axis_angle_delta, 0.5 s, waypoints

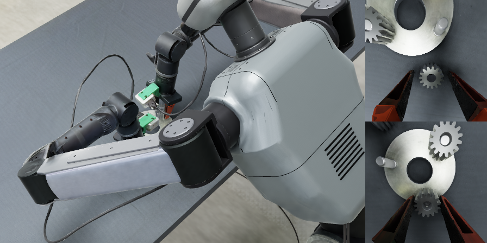R 363 -54 35, 3 20 -98, 99 -16 -1, 42. L 309 104 20, 3 -20 -98, -100 -9 -1, 63. Camera -390 706 1218, 43 -49 -76, -75 -66 0

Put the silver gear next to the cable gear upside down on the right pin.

right position: 0.0 0.0 -0.5; rotation: 0.93 -0.35 0.10 0.4; gripper: 0.0
left position: 0.1 -0.1 -0.3; rotation: -0.74 -0.03 0.67 1.1; gripper: 6.4
